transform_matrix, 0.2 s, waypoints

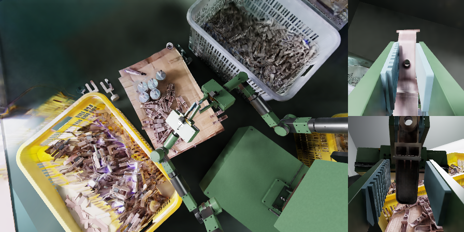R 501 -83 524, 29 95 13, 92 -23 -32, 33. L 517 -72 564, 1 -90 44, -93 16 34, 15. Camera 512 103 1309, 8 -11 -99, -80 -60 0
right matrix: 0.272 0.918 0.288 0.501 -0.216 -0.234 0.948 -0.083 0.938 -0.320 0.135 0.524; gripper: 0.033
left matrix: 0.376 -0.926 0.012 0.517 0.415 0.157 -0.896 -0.072 0.828 0.342 0.443 0.564; gripper: 0.015

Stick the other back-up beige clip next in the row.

right matrix: 0.268 0.920 0.288 0.501 -0.215 -0.234 0.948 -0.083 0.939 -0.316 0.135 0.524; gripper: 0.000
left matrix: 0.379 -0.925 0.015 0.519 0.413 0.155 -0.898 -0.074 0.828 0.346 0.441 0.563; gripper: 0.000
